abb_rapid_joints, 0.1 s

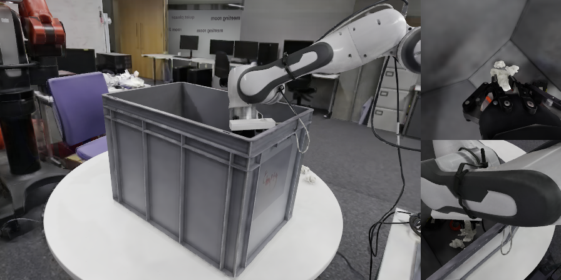R joints 7 27 4 -96 13 109 49, 585 164 214, -29 20 -94, 69 72 -6, 34. Camera 185 886 649, 56 -74 -37, -78 -62 5
MoveAbsJ [6.6,27.1,4.1,-95.9,12.9,108.6,49.0], vmax, fine, tool0;
g_MoveTo 34.2;

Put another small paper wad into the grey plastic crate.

MoveAbsJ [6.8,29.5,3.9,-97.9,13.7,112.4,50.0], vmax, fine, tool0;
g_MoveTo 0.0;
